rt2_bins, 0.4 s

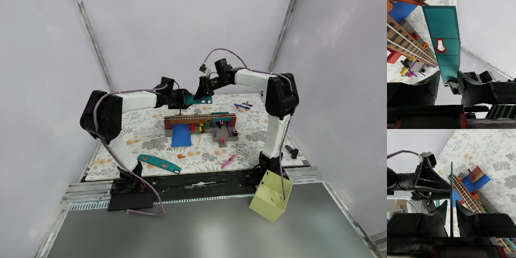R 362 -5 234, 23 86 -46, 68 -48 -55, 23. L 368 34 220, 70 -50 -51, 57 -4 82, 49. Camera -381 67 707, 73 -6 -69, -8 -100 0

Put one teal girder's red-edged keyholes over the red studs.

0 127 129 128 128 128 128 187 128 128 128 128 128 128 236
